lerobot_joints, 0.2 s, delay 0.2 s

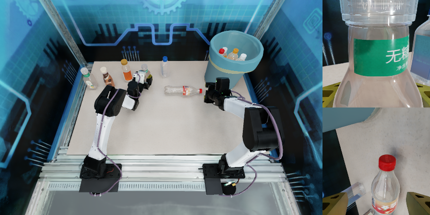R joints 3 95 49 5 -6 93, 434 -261 99, 74 15 -66, -67 2 -74, 58. L joints -18 144 74 71 0 0, 584 108 75, 95 -32 0, -32 -95 -1, 56. Camera -116 0 852, 50 0 -86, 0 -100 -1
{"right_j1.pos": 2.8, "right_j2.pos": 95.1, "right_j3.pos": 48.8, "right_j4.pos": 4.7, "right_j5.pos": -5.9, "right_j6.pos": 93.0, "right_grip.pos": 62, "left_j1.pos": -18.4, "left_j2.pos": 144.2, "left_j3.pos": 74.1, "left_j4.pos": 70.6, "left_j5.pos": -0.3, "left_j6.pos": -0.2, "left_grip.pos": 60}

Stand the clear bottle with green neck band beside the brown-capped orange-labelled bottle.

{"right_j1.pos": 3.0, "right_j2.pos": 100.0, "right_j3.pos": 52.3, "right_j4.pos": 4.2, "right_j5.pos": -5.7, "right_j6.pos": 93.0, "right_grip.pos": 63, "left_j1.pos": -18.4, "left_j2.pos": 144.2, "left_j3.pos": 74.1, "left_j4.pos": 70.6, "left_j5.pos": -0.3, "left_j6.pos": -0.2, "left_grip.pos": 16}
